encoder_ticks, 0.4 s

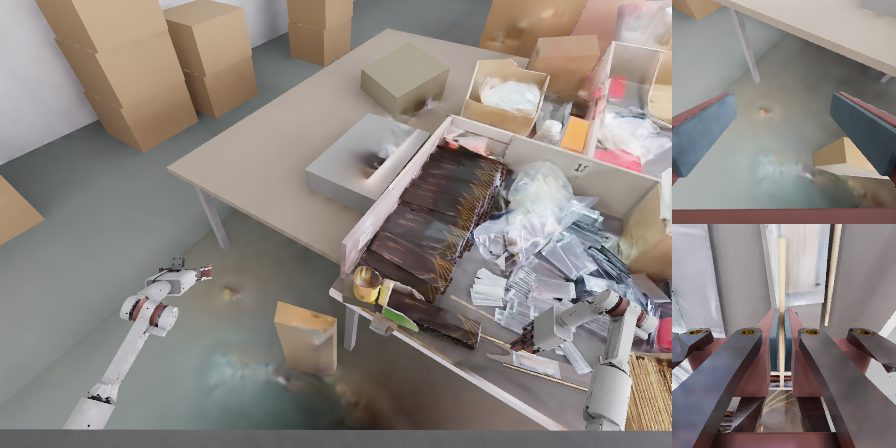R joints 109 -83 -51 -70 2 91 75, 460 -522 38, 7 14 -99, -92 40 0, 4. L joints -81 -88 101 -103 14 46 -19, 648 411 159, 75 3 -66, 3 -100 0, 78. Torso joints 644. Base. Camera 115 -2 955, 66 0 -75, 0 -100 0
3289,1102,1464,1254,2072,3085,2899,4,1131,1048,3199,876,2207,2573,1837,78,644,0,0,2048

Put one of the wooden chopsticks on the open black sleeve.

3297,1082,1450,1251,2058,3082,2919,0,1131,1048,3199,876,2207,2573,1837,78,644,0,0,2048
